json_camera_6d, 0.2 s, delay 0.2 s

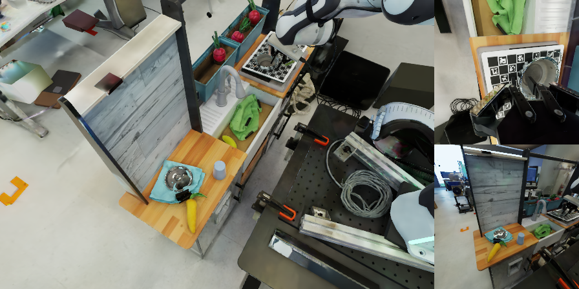R 254 -350 1116, -19 40 90, -81 -58 9, 28. Camera 848, 0 -52 -86
{"arm": {"position": [0.254, -0.350, 1.116], "rotation": [-0.552, 0.716, -0.428, -0.813, -0.576, 0.085], "gripper": 0.028}}

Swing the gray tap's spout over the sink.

{"arm": {"position": [0.261, -0.320, 1.042], "rotation": [-0.458, 0.795, -0.398, -0.870, -0.492, 0.019], "gripper": 0.050}}
